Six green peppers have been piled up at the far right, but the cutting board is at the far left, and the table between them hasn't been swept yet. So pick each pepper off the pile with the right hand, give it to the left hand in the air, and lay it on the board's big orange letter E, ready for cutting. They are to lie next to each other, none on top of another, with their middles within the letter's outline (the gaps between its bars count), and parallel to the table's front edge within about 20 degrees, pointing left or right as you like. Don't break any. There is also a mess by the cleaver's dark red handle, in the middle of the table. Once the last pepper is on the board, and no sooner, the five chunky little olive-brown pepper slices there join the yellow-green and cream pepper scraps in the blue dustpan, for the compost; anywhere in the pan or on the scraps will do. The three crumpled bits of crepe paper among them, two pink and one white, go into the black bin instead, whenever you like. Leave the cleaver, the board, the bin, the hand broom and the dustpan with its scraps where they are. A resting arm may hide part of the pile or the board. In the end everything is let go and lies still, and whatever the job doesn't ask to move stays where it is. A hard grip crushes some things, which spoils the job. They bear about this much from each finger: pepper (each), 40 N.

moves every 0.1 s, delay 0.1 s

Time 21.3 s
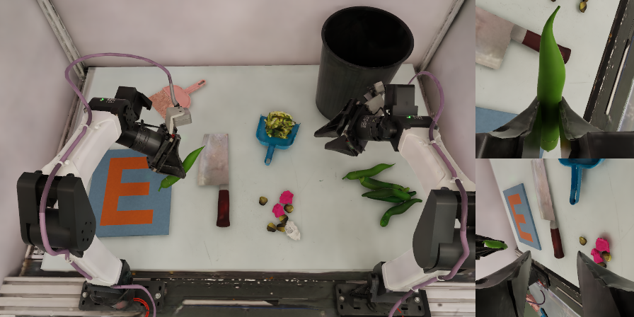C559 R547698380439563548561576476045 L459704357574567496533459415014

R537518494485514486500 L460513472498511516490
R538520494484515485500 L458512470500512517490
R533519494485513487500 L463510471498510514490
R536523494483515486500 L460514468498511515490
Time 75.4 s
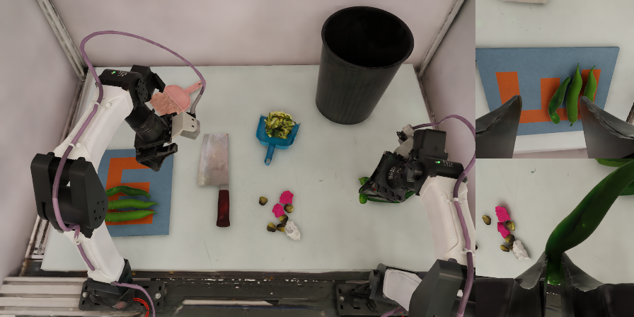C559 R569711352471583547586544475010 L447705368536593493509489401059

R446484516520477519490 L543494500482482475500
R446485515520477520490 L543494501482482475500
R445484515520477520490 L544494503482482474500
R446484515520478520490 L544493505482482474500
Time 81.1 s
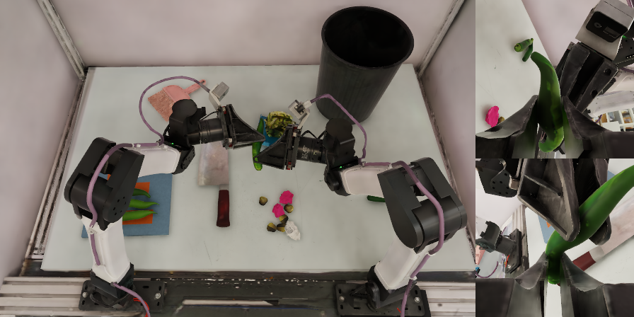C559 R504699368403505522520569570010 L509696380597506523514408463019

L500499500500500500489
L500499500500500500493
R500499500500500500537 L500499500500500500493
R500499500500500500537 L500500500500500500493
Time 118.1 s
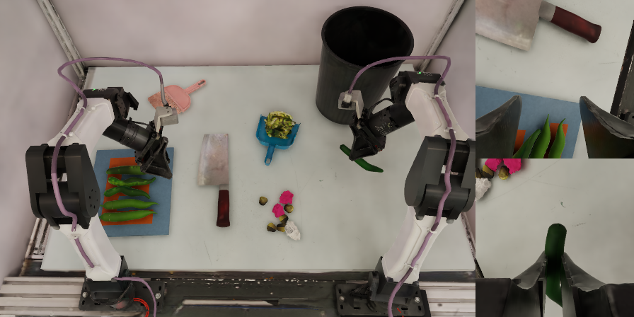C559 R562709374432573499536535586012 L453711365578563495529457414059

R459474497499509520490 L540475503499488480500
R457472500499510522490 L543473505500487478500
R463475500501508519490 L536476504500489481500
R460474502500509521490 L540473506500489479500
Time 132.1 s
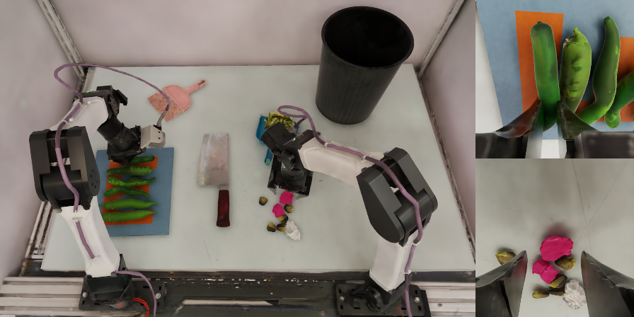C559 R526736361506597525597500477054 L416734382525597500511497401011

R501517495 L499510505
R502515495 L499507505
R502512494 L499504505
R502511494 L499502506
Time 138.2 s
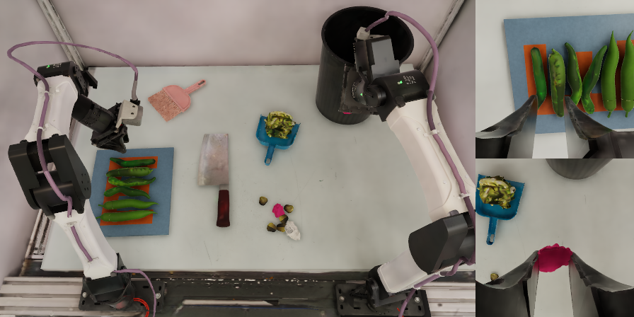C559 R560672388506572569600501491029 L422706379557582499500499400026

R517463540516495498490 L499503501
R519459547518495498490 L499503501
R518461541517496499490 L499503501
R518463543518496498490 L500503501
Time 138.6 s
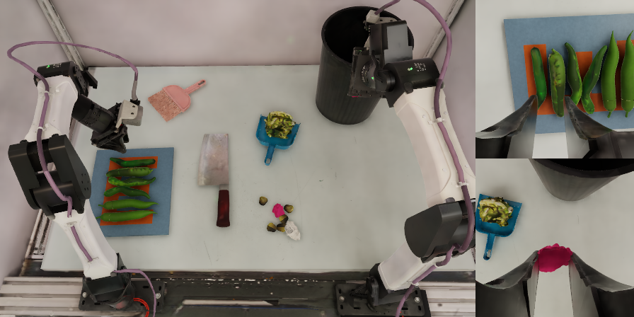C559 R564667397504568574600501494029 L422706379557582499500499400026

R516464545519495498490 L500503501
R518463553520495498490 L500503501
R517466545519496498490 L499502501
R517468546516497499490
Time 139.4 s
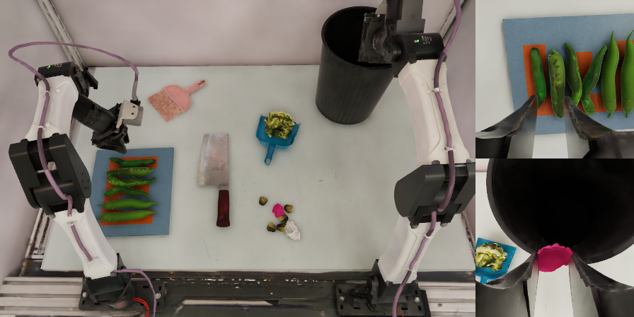C559 R571663421501557582600501498029 L422707379558582499500498400026

R517493535508499498490
R517495538508499499490
R517492534509499499490
R515495527509500498490
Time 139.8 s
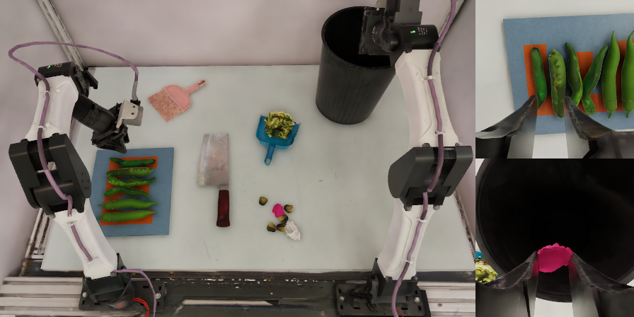C559 R573668430501558582600501498029 L422707379558582499500498400026

R512493519510499498490
R511489518511499498490
R511492517510499498490
R511488516511500498490
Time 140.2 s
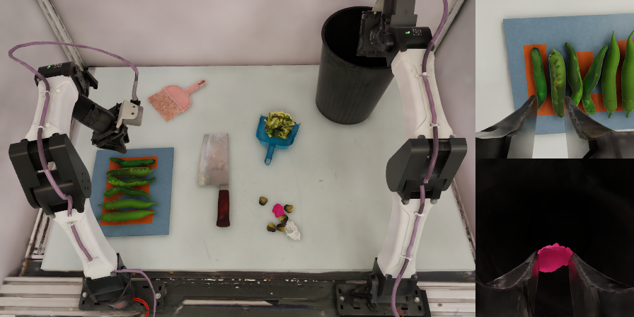C559 R574674434501559581600501499029 L422707379557582499500498400026

R512488516511500498490
R511490515510500499490
R512486514510500499490
R512485515510500499490
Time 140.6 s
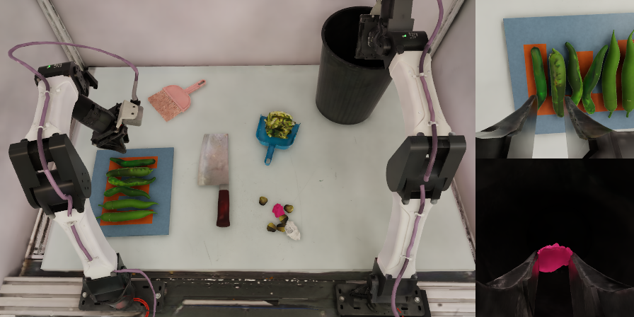C559 R574677436500558581600501499029 L422707379557582499500498400026

R512487514510500498490
R511488513509500498490
R511489511508500498490
R511485510508500498490
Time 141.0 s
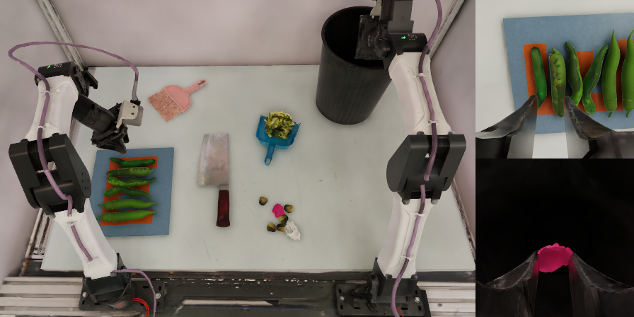C559 R575678437500557582600501499029 L422707379557582499500498400026

R511483510509500498490
R511483510508500498490
R511483510508500498490
R510483509508501499490
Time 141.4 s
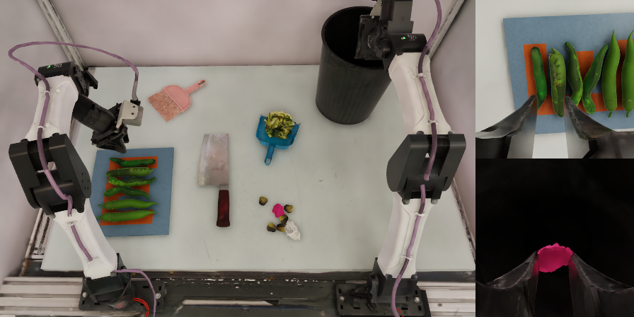C559 R575678438500556583600500499029 L422707379557582499500498400026

R506485507507500499490
R502488505505500500490
R498492502
R498495499
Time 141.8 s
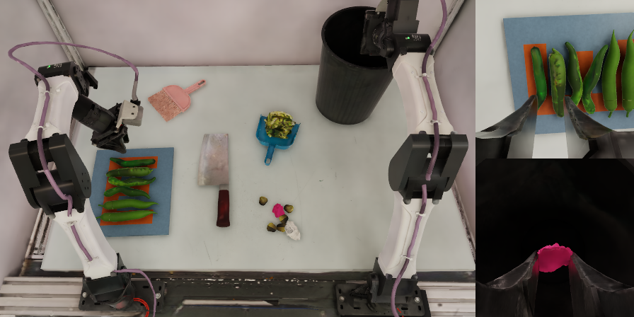C559 R578675440501551586600500499029 L422707379557582499500498400026

R498496498
R498496498
R499496498
R500497498
R500497498
R500497498
R500497498
R500497498
R500497498
R500497498
R500497498
R500497498
R500497498500500500522
R500497499500500500522
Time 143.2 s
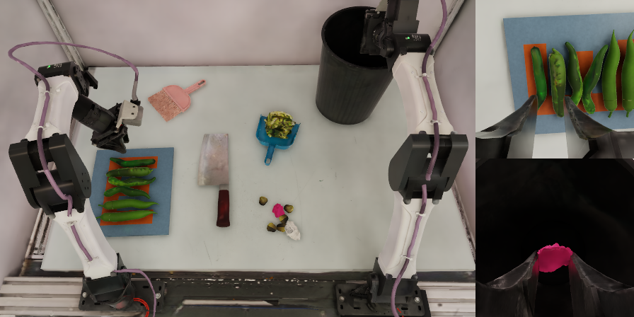C559 R578675440501551586600500499030 L422707379557582499500498400026

R500498499500500500519
R500498499
R500497499
R500498500
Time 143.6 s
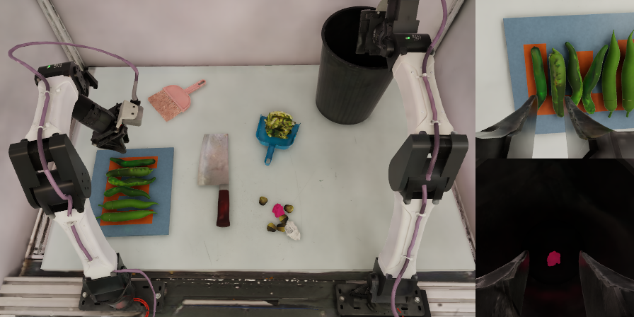C559 R578675440501552586600500499050 L422707379557582499500498400026

hold
R499483497
R498468493
R493459477
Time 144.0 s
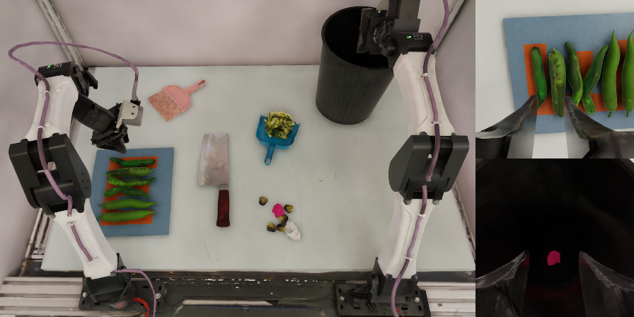C559 R578671439501551586600500499050 L422707379557582499500498400026

R489467463
R485499453492500500500
R481509449491500500500
R481513453493500499500
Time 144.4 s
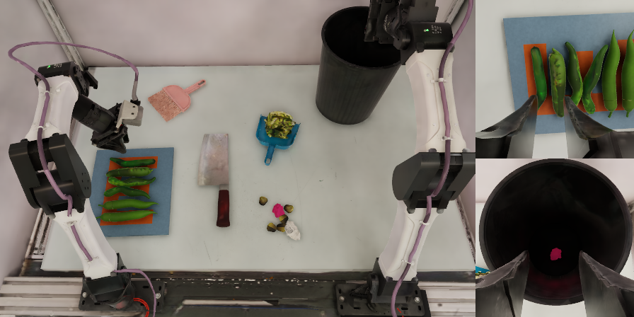C559 R576655428500547588600500500050 L422707379557582499500498400026

R484516457492499498500
R486520460491497497500
R487523461489496496500
R485530460487494495500
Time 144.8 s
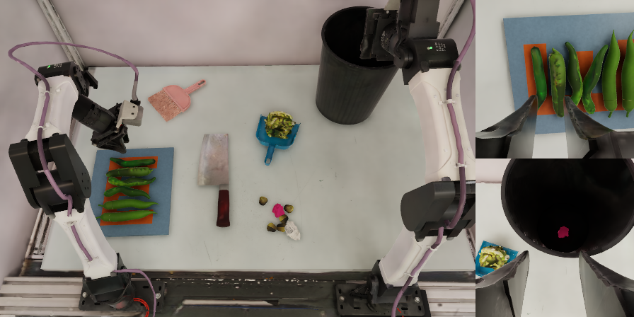C559 R570653413498549587600500503050 L422707379557582499500498400026

R483533459486493495500
R483536458485492494500
R482539459485492494500
R482541460485491494500
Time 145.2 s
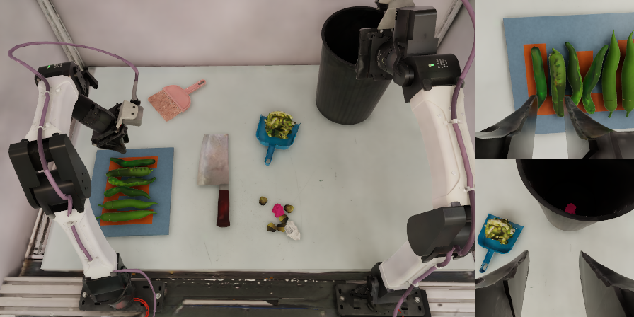C559 R565657398493557582599498510050 L422707379557582499500498400026

R481543461485491494500
R481545463485491493500
R481546464485491493500
R481547465485491493500
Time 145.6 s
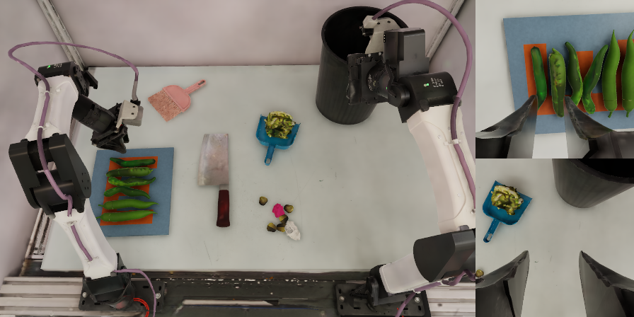C559 R560663387489564576598496518050 L422707379557582499500498400026

R483549466485492493500
R484550466486492492500
R485550467486493492500
R485550468486493492500
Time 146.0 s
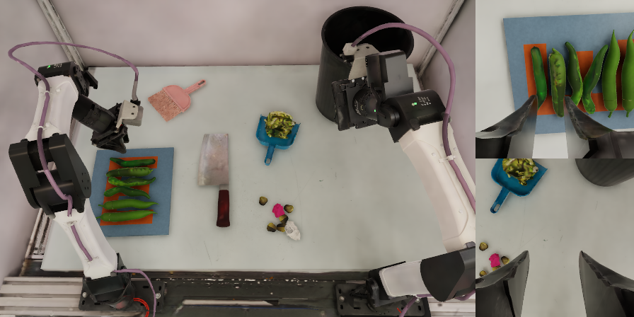C559 R553673375483572568596495529050 L422707379557582499500498400026

R485550469486493492500
R485551469486493492500
R485553469486493492500
R485553470487494492500
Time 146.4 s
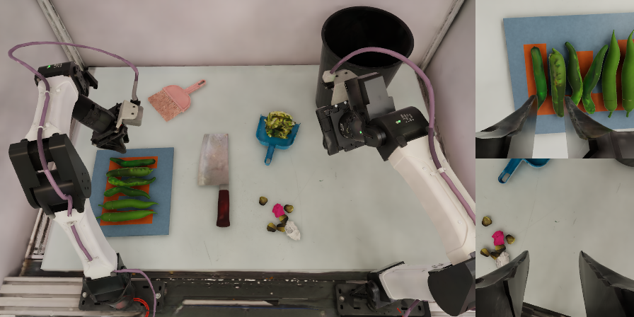C559 R548682367481578560593494537050 L422707379557582499500498400026

R485552471487495493500
R485551472488495493500
R485550474489495493500
R484549474489495493500
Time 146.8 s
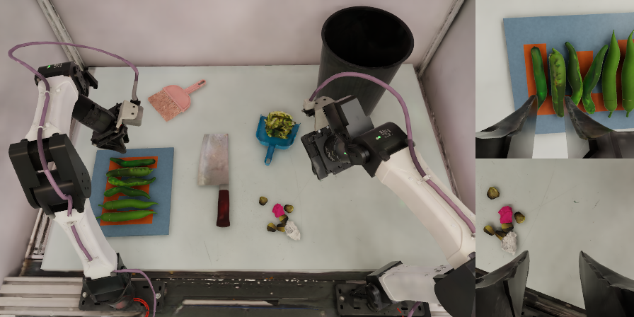C559 R542694357480585549589495546050 L422707379557582499500498400026

R484549475490495494500
R484549476490495494500
R485551476490495493500
R485553476489494493500
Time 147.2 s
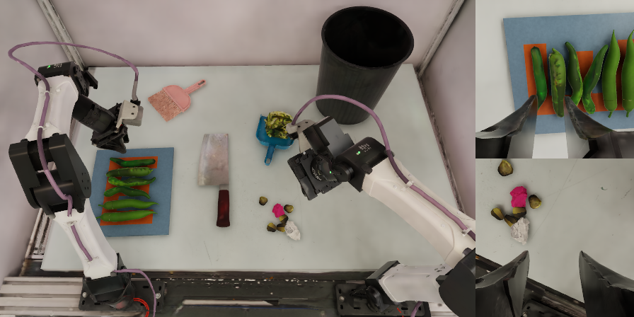C559 R536705348479589540584496554050 L422707379557582499500498400026

R485555476489494493500
R487555477489495493500
R491545481491496494500
R493541484492497495500
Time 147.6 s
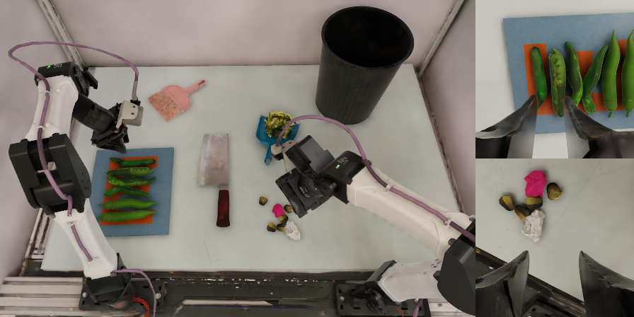C559 R532715342480592532581497559050 L422707379557582499500498400026

R495538487492497495500
R496539487492497494500
R498538486491497494500
R499534487492497494500
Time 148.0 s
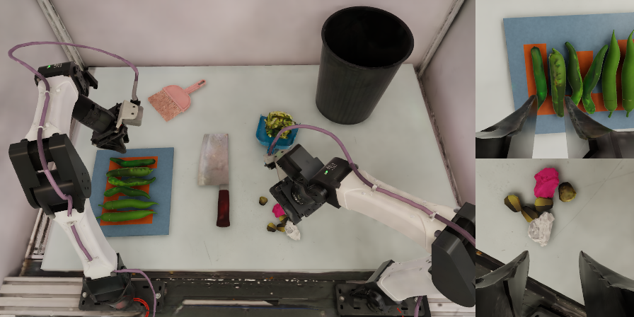C559 R529721340480594529579498562050 L422707379557582499500498400026

R501531488493498495500
R501529488493498495500
R503530487493498494500
R503529486493497494500
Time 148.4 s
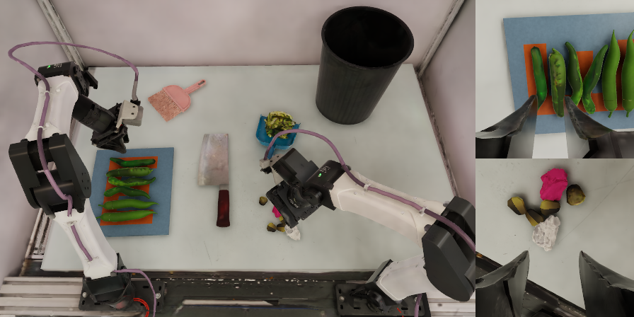C559 R528724339479594526578499563050 L422707379557582499500498400026

R504529486493497494500
R505527487493498494500
R506524488494499494500
R506522489494499494500
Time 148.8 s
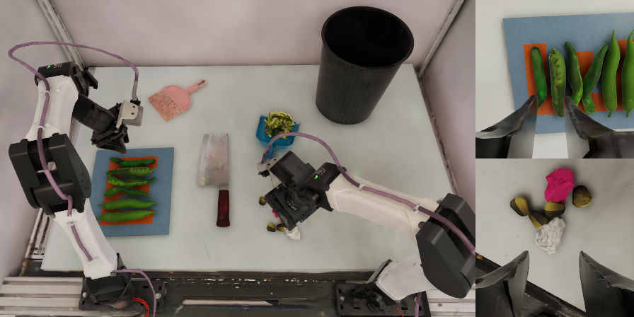C559 R527726339479595525577500564050 L422707379557582499500498400026

R507521489494499494500
R507521489494499494500
R508521489494499494500
R507519489495499495500
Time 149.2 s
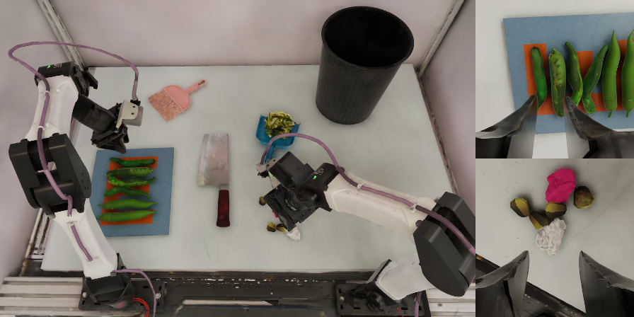C559 R527728338480595523576500564050 L422707379557582499500498400026

R505511492497500497500
R501503498
hold
R499499502
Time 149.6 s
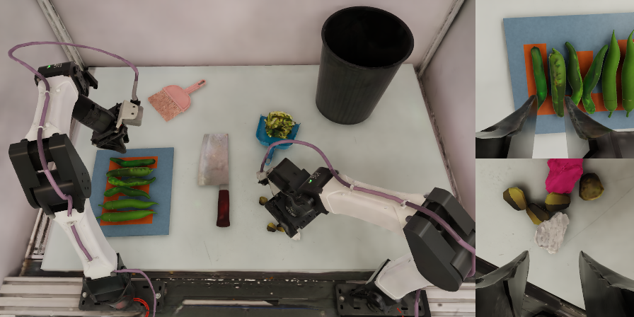C559 R529732336484597520576499565050 L422707379557582499500498400026

hold
hold
R498506500500500500507
R497511499500500500507
R497513499500500500505
